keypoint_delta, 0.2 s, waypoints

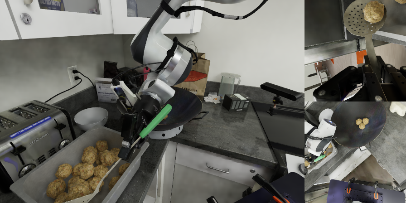R -65 287 268, -35 48 -80, 26 88 40, 17. Camera 492, 0 46 89, 100 -1 0

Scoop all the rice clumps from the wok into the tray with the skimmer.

R494484491491504508488474489
